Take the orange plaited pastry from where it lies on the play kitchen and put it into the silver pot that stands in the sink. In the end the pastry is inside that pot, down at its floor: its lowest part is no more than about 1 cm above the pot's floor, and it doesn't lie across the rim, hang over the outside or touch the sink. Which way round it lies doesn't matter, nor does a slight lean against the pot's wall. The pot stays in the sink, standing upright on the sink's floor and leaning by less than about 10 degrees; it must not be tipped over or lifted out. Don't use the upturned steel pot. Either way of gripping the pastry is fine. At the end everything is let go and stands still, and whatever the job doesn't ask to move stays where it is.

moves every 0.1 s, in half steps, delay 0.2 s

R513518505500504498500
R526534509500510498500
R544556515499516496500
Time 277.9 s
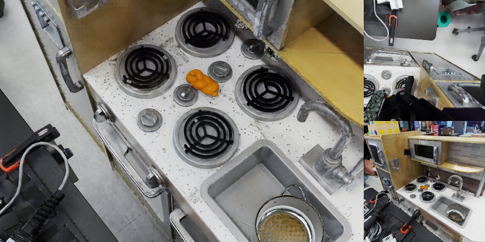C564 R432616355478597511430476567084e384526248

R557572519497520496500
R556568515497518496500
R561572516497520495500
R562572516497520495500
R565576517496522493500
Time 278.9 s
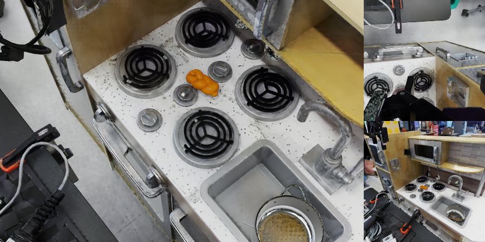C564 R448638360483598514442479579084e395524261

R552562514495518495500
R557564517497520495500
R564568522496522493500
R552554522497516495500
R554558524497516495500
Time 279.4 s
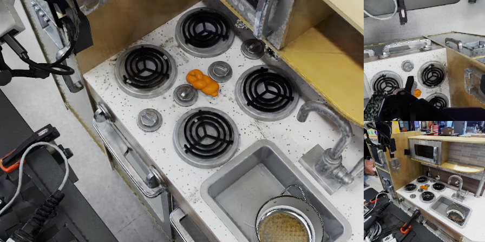C564 R456650361488598514451482585084e402525269

R559560529497518495500
R568568531497520495500
R556556525497516496500
R559560527497518496500
R565562529497520495500
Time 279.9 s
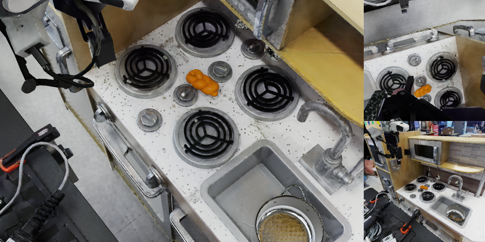C564 R465662364492599513459485590084e412529279

R572568532499522494500
R559556529499518494500
R560560533497518495500
R563562536497520495500
R570568541497522495500
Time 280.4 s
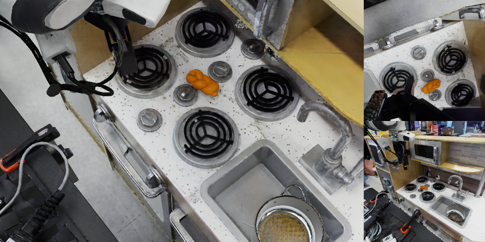C564 R474673367496599513469487594084e421534288

R556554535497516495500
R559560537497516495500
R561562540496518493500
R569568545496522493500
R557556539496518493500
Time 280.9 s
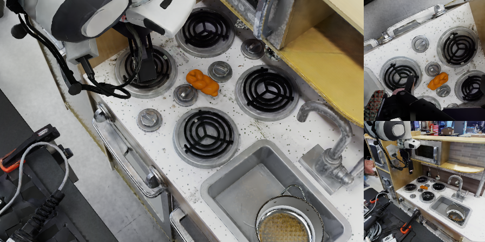C564 R483683372499599511479489597084e428542296

R559560541496518493500
R562564542496518493500
R569568547496520491500
R557554539496516493500
R559560541496516493500
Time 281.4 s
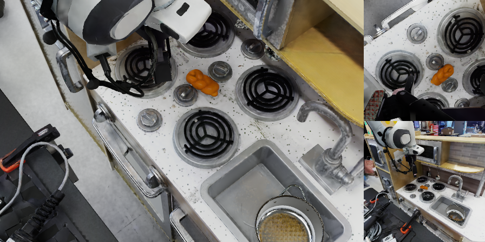C564 R490693377502600509489491599084e433550304

R560564543496516493500
R559562541496516493500
R557562537496514493500
R550556535494512493500
R543548530495510495500
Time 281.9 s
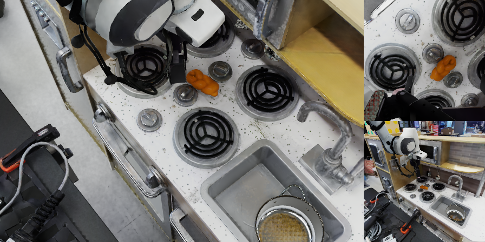C564 R498704382505600507498493600084e437561312

R538540527497510495500
R528526519497506496500
R525522513495506497500
R520516510495504497500
R520516510495504497500
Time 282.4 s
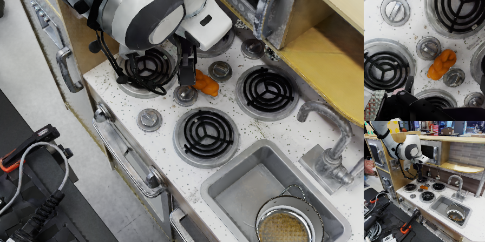C564 R503712386508599506502494600084e439570318

R518518509
R516518507
R518520507
R515514505
R513508505
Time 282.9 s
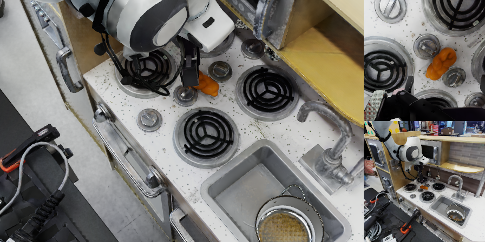C564 R505715387509599506503494600084e439574319

R511502504
R511500502
R509498502
R508500500
R504500501
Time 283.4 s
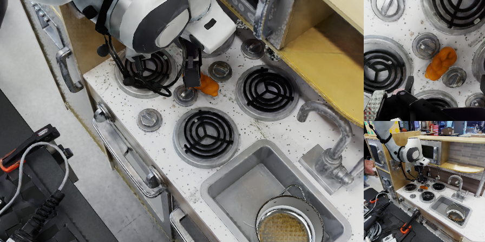C564 R506716387509599505504494600084e440575320

hold
hold
hold
hold
hold
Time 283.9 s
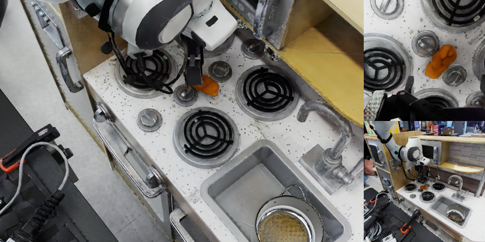C564 R506716388509599504504496600084e439576320

hold
R504518501500502500495
R507538503500502502495
R511560504
R516572507
R518568509
R518560510
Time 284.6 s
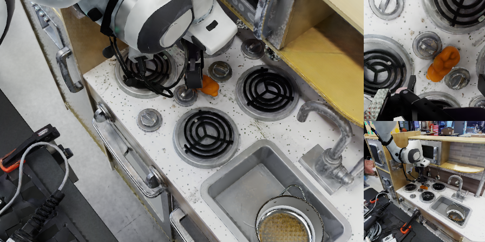C564 R507721387509600503504497600079e440579321

R517548513
R515538513
R513530514506502501500
R511522512506502501500
R510520510506502501500
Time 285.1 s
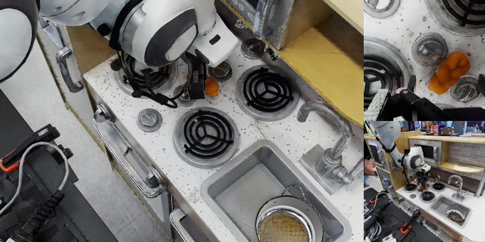C564 R509731388509600502504498600079e442589323

R510520510506502501500
R510520508506502501500
R508522509506502501500
R508516509506502501500
R506510509506502501500
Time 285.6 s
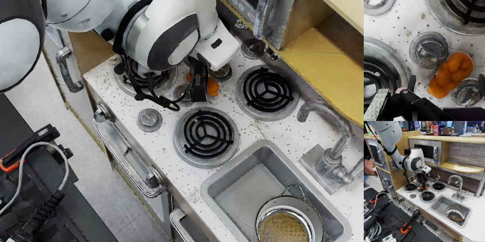C564 R509734388509600502504498600079e443592323

R506506509506502501460
R506502509506502501460
R506502507506502501460
R503502505506502501460
R503502505506502501460
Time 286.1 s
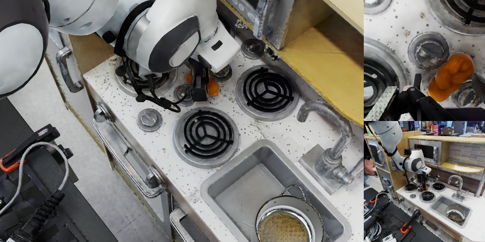C564 R510735388510600502504498600057e443594323

R499502506506502501460
R497502507504502501460
R495502505502500502460
R495502505502498502460
R495502505
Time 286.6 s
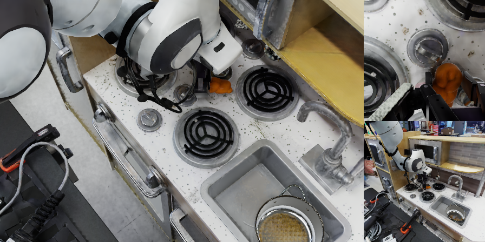C564 R511735388509600503506496600041e444594323

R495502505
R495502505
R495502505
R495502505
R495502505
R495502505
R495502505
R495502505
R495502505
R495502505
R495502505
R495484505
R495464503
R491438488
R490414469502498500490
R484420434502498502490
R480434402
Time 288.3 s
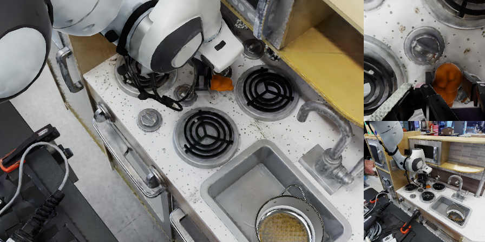C564 R512732389510599505506494600040e444591322

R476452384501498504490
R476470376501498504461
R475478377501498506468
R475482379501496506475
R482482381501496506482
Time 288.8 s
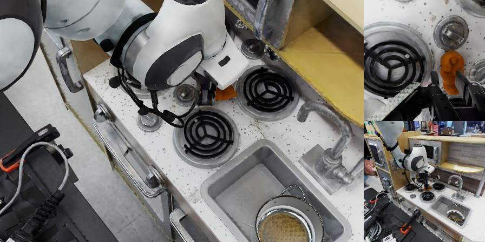C564 R513727374510599507508492599018e446581317

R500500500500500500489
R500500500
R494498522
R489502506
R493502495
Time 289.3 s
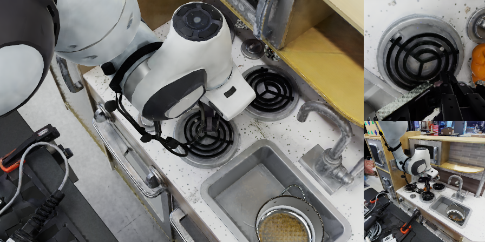C564 R514728367510599509509490599000e450578312

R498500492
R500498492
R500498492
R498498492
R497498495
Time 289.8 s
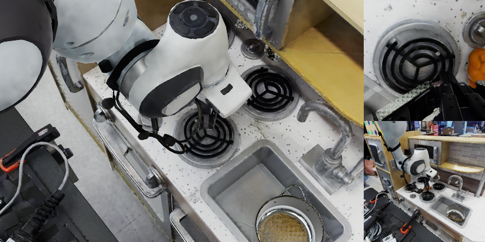C564 R513728367510599509509490599000e449578313

R495498497
R495498497
R495500495
R497498495
R497498496
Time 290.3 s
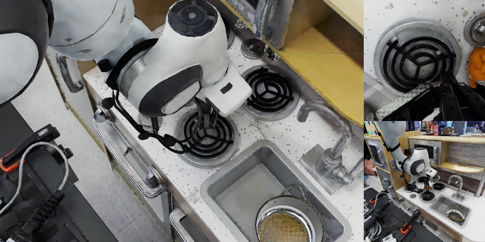C564 R513728367510599508508491599000e448578314

hold
hold
hold
R499496504502492500540
R498496509501484496540
R497494517500472492540
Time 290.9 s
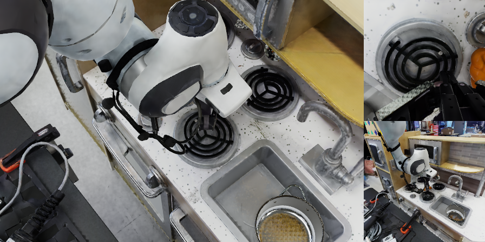C564 R513728366510599507508492599003e448578314

R495494526500462488540
R497492533501452484540
R497492537500446480537
R497492537502442479528
R497494535502442479519
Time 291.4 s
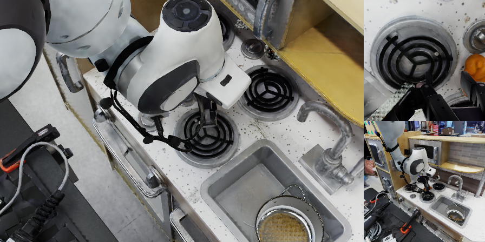C564 R512728369513599508491493599044e447578315

R501498524501456484510
R501500522501460485500
R501500524503462485500
R501500524503464485500
R499502525503464485500
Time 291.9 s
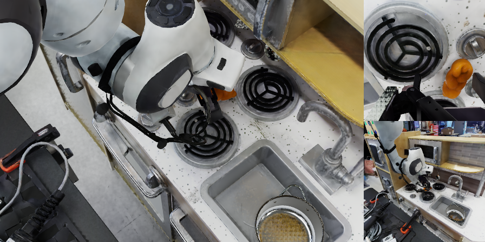C564 R512726374519598511462496592067e447579316

R499502525503464485500
R501504522503472487500
R500504520504474489500
R502504520504474489500
R503504516502478489500
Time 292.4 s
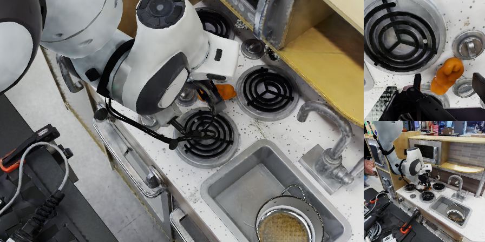C564 R511726377522597514448499585067e446579316

R503504514502484491500
R502504512505488493500
R504504511505490495500
R504504509505492495500
R504504507505492495500
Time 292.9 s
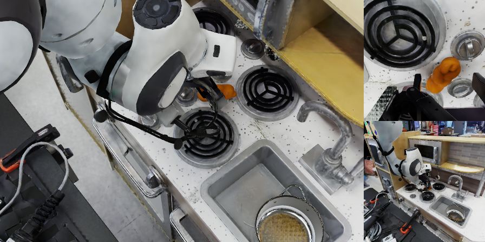C564 R511725378523596515442500582067e446579316

R503504505503494495500
R502504502
hold
hold
hold
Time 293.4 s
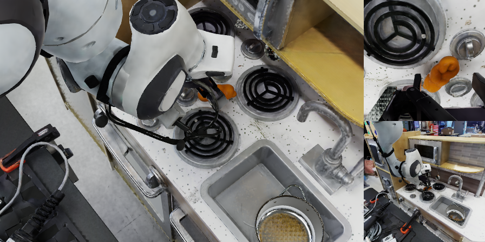C564 R511726379524595518440501580067e447580316

hold
R515504511502502502505
R529512521502502502505
R529512521
R525524523
R519534523
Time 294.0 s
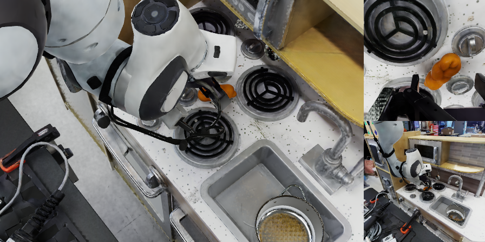C564 R514726380526595519440500580072e447582316

R513536522
R511536522
R510530518
R508528517
R505526513
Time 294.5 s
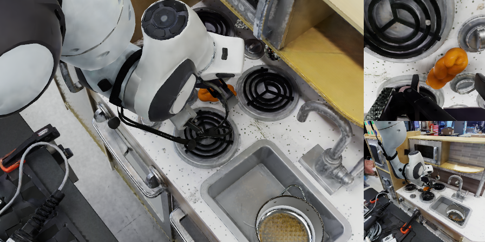C564 R517730382526595519440500580072e449587317

R502528512
R500526510
R500522510
R498516509
R498510509499502504460
